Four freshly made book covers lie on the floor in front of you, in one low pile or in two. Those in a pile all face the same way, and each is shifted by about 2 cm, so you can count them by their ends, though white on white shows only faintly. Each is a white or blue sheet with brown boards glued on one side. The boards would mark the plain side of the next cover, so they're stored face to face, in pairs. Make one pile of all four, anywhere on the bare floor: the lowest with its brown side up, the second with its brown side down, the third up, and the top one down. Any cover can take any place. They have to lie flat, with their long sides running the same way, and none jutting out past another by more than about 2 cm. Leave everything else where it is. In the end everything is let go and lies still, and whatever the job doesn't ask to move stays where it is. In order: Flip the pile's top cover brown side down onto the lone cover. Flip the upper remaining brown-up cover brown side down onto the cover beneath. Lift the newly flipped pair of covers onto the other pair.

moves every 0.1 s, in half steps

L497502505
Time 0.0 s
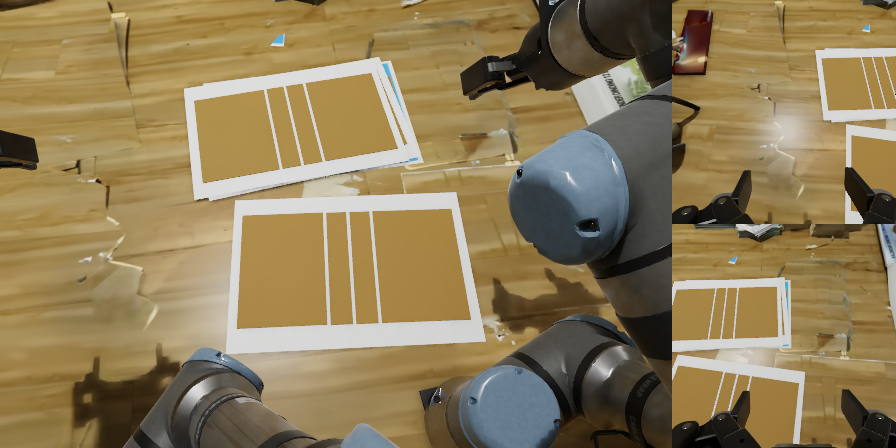C562 R559615357492588547598499518087 L403615325491588546598499521088

L491506518497500497500
L478512542496500493500
L467524570491502487500
L457540605488502484500
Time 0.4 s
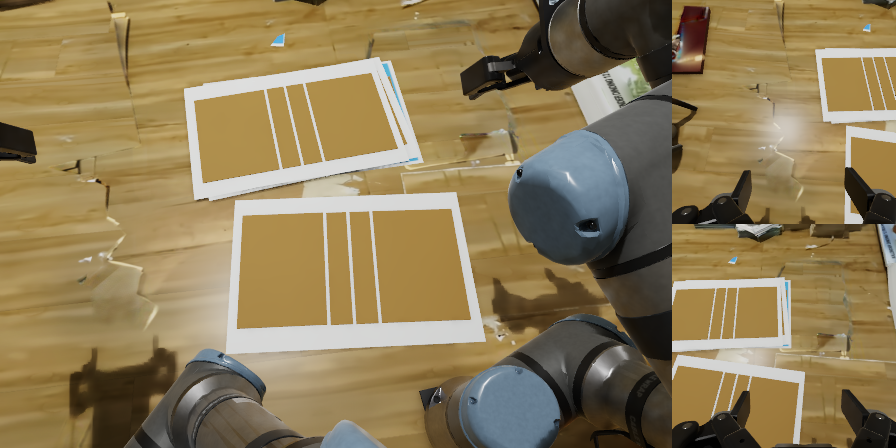C562 R559615357492588547598499518087 L401617329493589544598497521088

L452562638484502481500
L453590674479502478500
L463622706475502477500
L481656733473502478500
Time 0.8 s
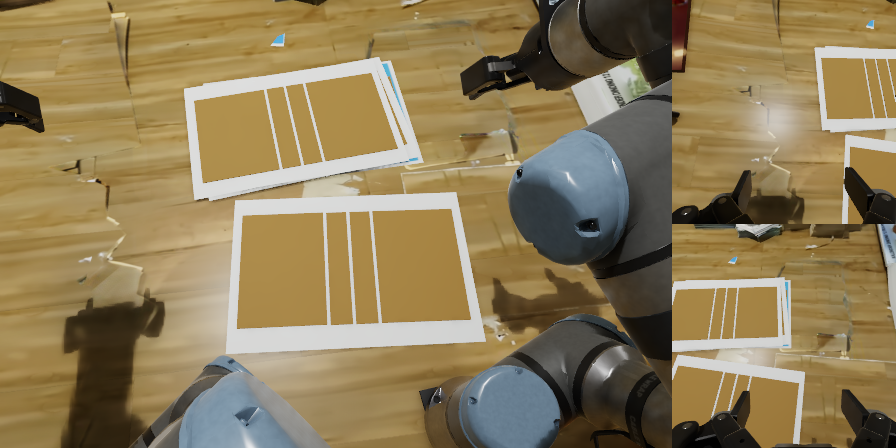C562 R559615357492588547598499518087 L396624344501592538597491520088

L493632687477502484500
L514660696475502485500
L538690705475502487500
L537658661480502490500
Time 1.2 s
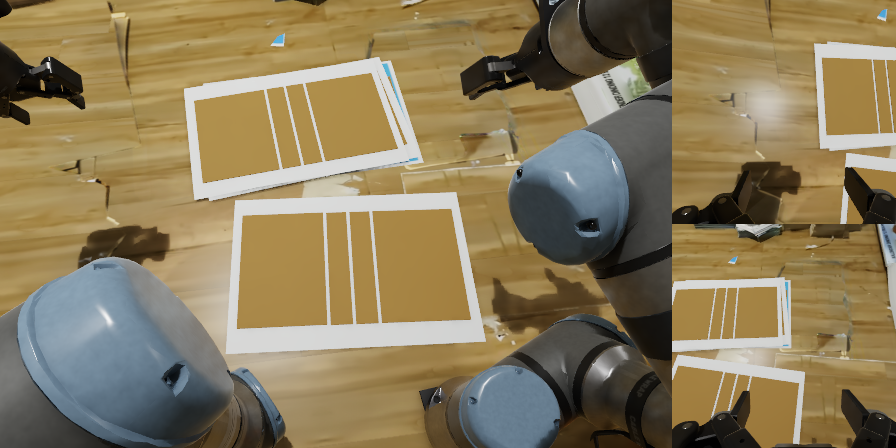C562 R559615357492588547598499518087 L396645372509596527597485521088

L560692676475502491500
L551646626483502495500
L575680638479502494500
L596712644476502496500
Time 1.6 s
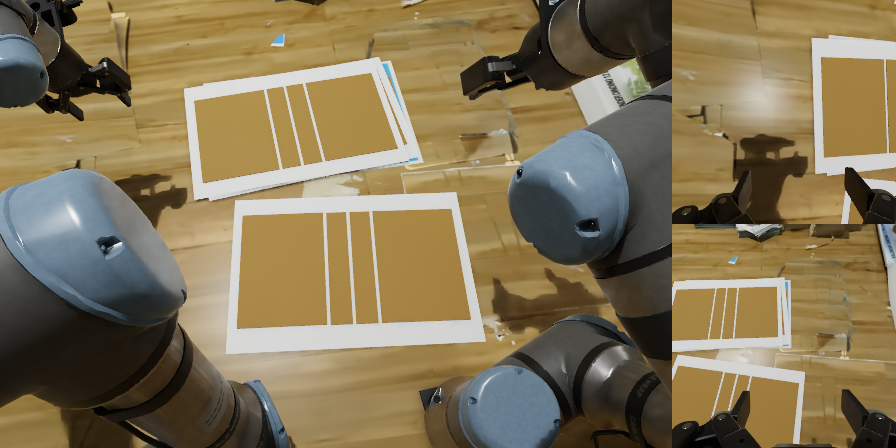C562 R559615357492588547598499518087 L403665390512598519596484522088

L583676615480502497500
L600698614480502499500
L609704602479502501500
L589662576485502500500
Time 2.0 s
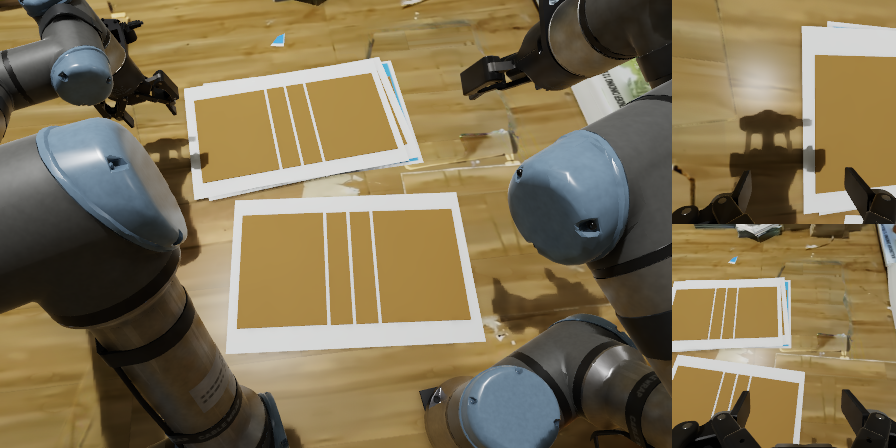C562 R559615357492588547598499518087 L414688404513599510596485522088

L591662568485502500500
L583644553487502501500
L570618541489502501500
L550582528493502502500
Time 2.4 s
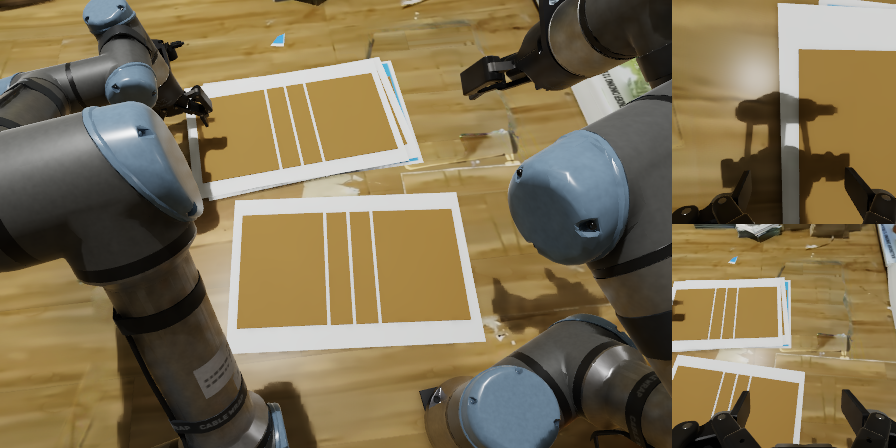C562 R559615357492588547598499518087 L424706411513599504597486522088

L531550517
L516526509
L509514505
L503506503
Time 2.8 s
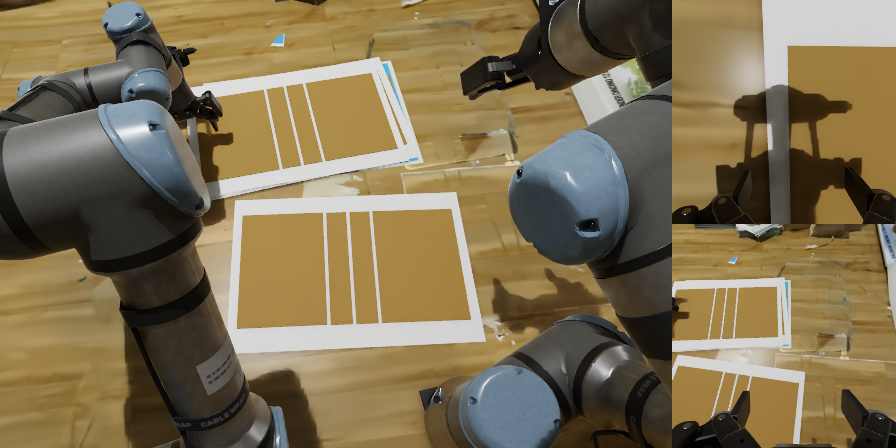C562 R559615357492588547598499518087 L427710412512599503597487522088

L501504502
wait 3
R497502505
R489504518498500499500
R477510539494498498500
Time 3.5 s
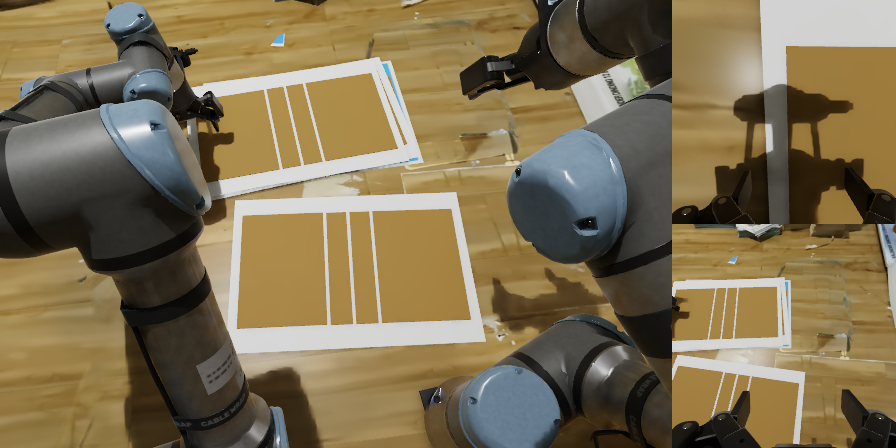C562 R558615358492588546598499518087 L427711412512599503597487522088

R461520566490498499500
R446530593484496498500
R432548623480496499500
R419568646476496498500
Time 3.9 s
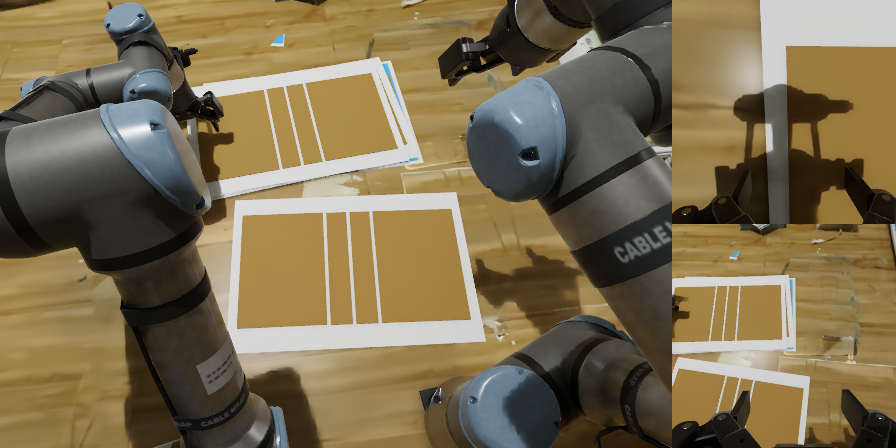C562 R552618368492591541598499520087 L427711412512599503597487522088

R411594669473496499500
R408620687471496499500
R409650701469494500500
R431626657475496500500
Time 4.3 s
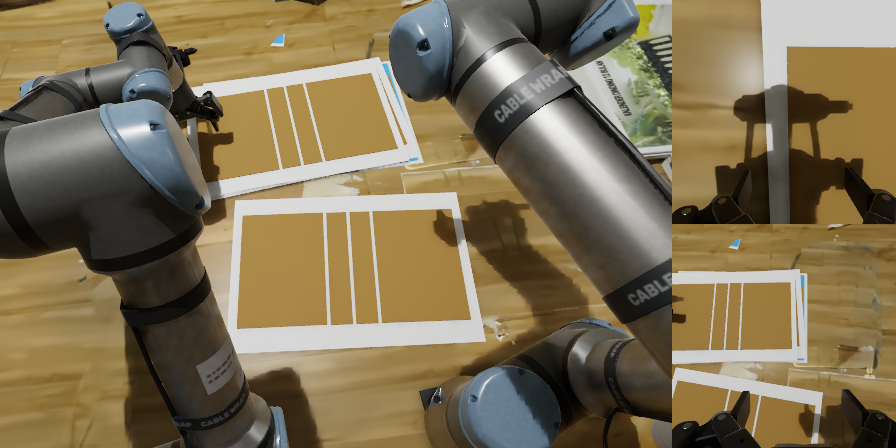C562 R542631389492595530598501522087 L427711412512599503597487522088

R434650660475496501500
R440674660475496501500
R442710669470496502500
R456674633477498502500
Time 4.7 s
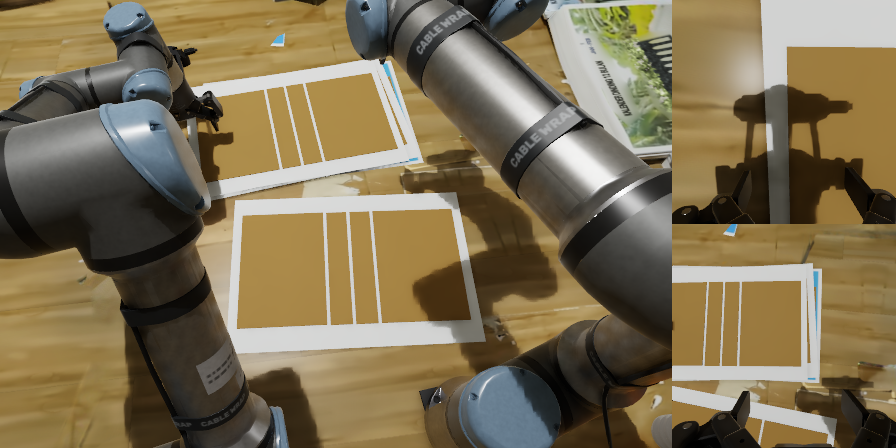C562 R534651408491598519597504523087 L427711412512599503597487522088

R461694630476498504500
R469710624476498504500
R472732621476498504500
R481688592481498503500
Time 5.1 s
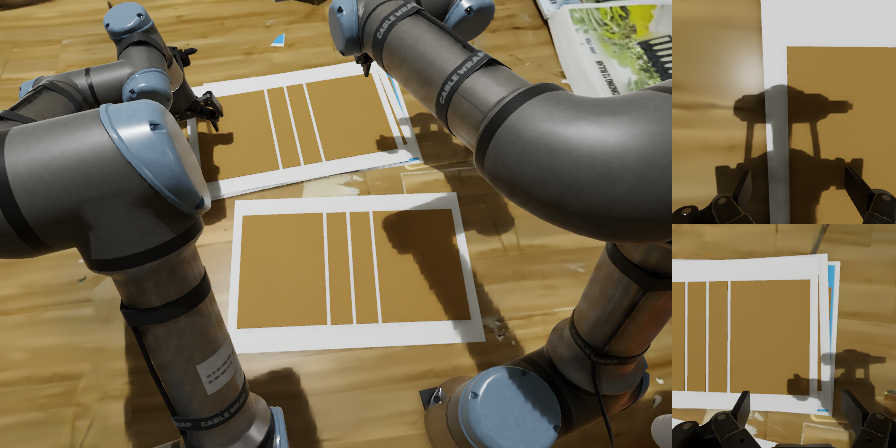C562 R530675423490599509597508523087 L427711412512599503597487522088

R486692583481500503500
R491686570482500504500
R494682562482500504500
R497664551484500504500
